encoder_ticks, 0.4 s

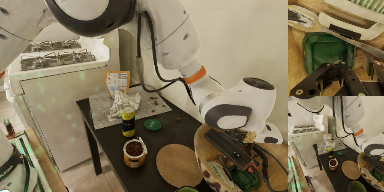R joints -23 49 -15 -91 17 148 -26, 593 -439 35, 12 -13 -98, 34 94 -8, 32. Camera 111 -419 521, 62 58 -53, 71 -70 6
1789,2605,1875,1017,2241,3729,1751,32

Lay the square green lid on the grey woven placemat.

1786,2617,1879,1019,2245,3758,1749,0
